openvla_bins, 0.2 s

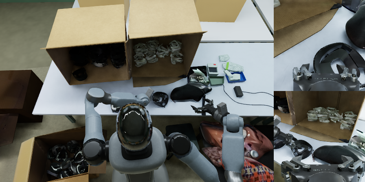R 419 78 1164, -36 -32 88, 88 -44 21, 103. L 170 48 1475, 44 -6 90, 78 53 -34, 74. Camera 1303, -2 -52 -85

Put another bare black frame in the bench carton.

128 128 128 128 128 128 255 128 128 128 128 128 128 85
